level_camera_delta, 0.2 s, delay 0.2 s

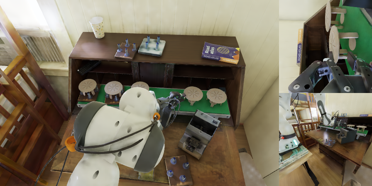R 201 800 617, 88 15 44, -13 99 -7, 35. Camera 947, -3 77 63, 100 4 0

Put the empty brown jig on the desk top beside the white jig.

R470477468471516519501
